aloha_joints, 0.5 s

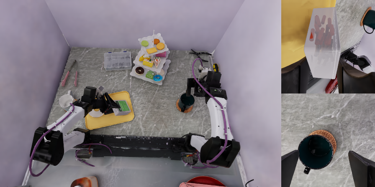R joints -8 66 56 -41 -9 -8, 289 -324 164, 64 8 -76, 7 -100 -4, 90. L joints -12 62 25 -17 36 -52, 196 139 80, 36 -67 -65, 31 -57 76, 42. Camera -161 -13 972, 46 1 -89, 4 -100 1
[-0.204, 1.076, 0.435, -0.294, 0.623, -0.914, 0.46, -0.145, 1.145, 0.969, -0.712, -0.165, -0.145, 1.00]

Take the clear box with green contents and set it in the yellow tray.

[-0.196, 1.089, 0.417, -0.252, 0.634, -0.898, 0.59, -0.166, 1.167, 1.019, -0.735, -0.071, -0.095, 1.00]
